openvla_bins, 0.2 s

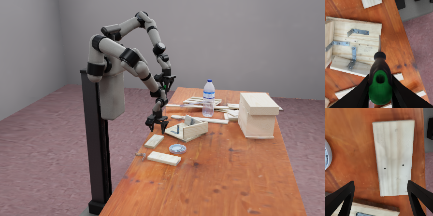R -27 136 1859, 1 94 34, -89 -15 43, 68. L 24 -113 1953, 0 94 34, -79 -21 58, 24. Camera 847, 0 -94 -34

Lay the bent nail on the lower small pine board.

140 121 115 128 152 138 127 128 128 128 128 128 128 38
